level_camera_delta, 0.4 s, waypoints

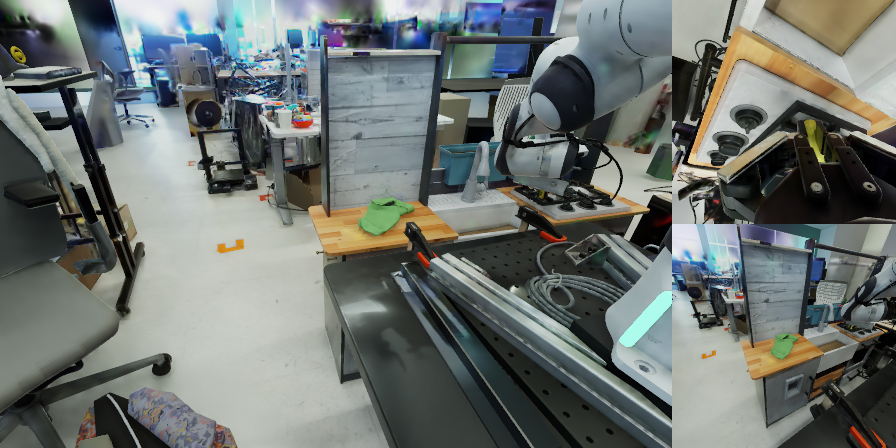R 683 446 1010, 37 83 41, -72 -2 69, 13. Camera 497, 0 49 87, 100 0 0

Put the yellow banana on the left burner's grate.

R501503504500499500517
